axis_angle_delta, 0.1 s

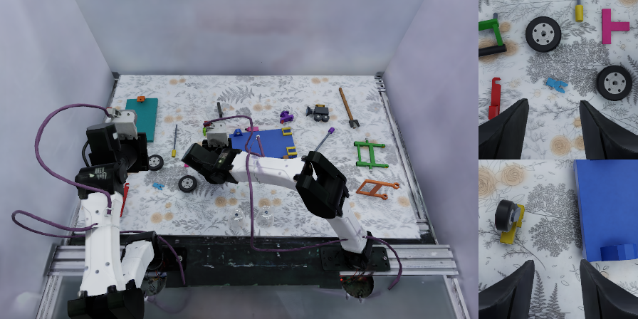R 313 101 93, 84 -2 -55, 2 -100 8, 36. L 235 325 222, 76 0 -65, 0 -100 0, 40. Camera -194 36 937, 50 1 -86, 0 -100 -1

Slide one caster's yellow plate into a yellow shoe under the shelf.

right position: 0.1 1.4 -1.4; rotation: 0.27 -0.24 -0.93 10.8; gripper: 3.6
left rotation: -0.01 0.00 1.00 0.1; gripper: 4.0
